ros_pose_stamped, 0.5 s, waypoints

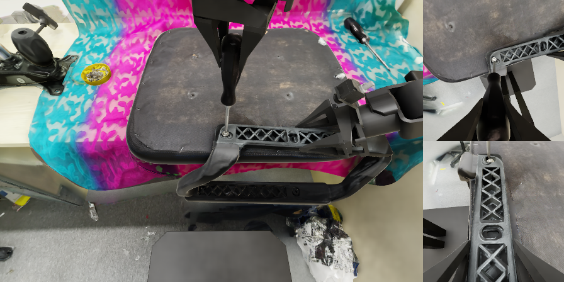R 416 -158 76, 7 77 -63, 100 -9 0, 50. L 429 1 246, 0 0 -100, -35 -94 0, 24. Base. Camera 218 27 400, 51 0 -86, 0 -100 -1
right_pose: {position: {x: 0.4164, y: -0.1581, z: 0.0763}, orientation: {x: -0.665, y: -0.610, z: -0.318, w: 0.291}}
right_gripper: {position: 0.0499}
left_pose: {position: {x: 0.4292, y: 0.0009, z: 0.2458}, orientation: {x: 0.984, y: -0.177, z: -0.002, w: 0.001}}
left_gripper: {position: 0.0240}
base: {forward: 0.0000, left: 0.0000, turn_left: 0.000}

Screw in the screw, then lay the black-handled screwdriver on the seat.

right_pose: {position: {x: 0.4164, y: -0.1582, z: 0.0763}, orientation: {x: -0.664, y: -0.611, z: -0.318, w: 0.291}}
right_gripper: {position: 0.0081}
left_pose: {position: {x: 0.4321, y: 0.0025, z: 0.2440}, orientation: {x: 0.984, y: -0.177, z: -0.002, w: 0.001}}
left_gripper: {position: 0.0000}
